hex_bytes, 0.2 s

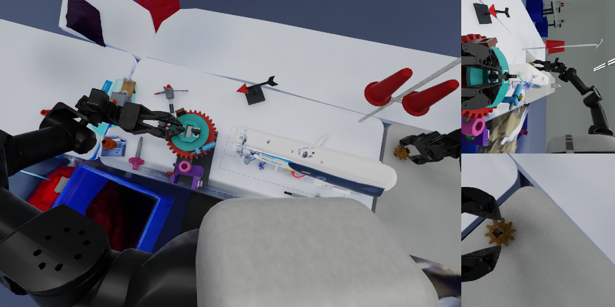R 653 810 176, 20 97 11, 48 0 -87, 45. L -160 652 214, 98 12 -19, -19 1 -98, 18. Camera 863, 0 98 20, 100 0 0

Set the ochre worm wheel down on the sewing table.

7F87F58188017FF7FD814800800800800800800CA5
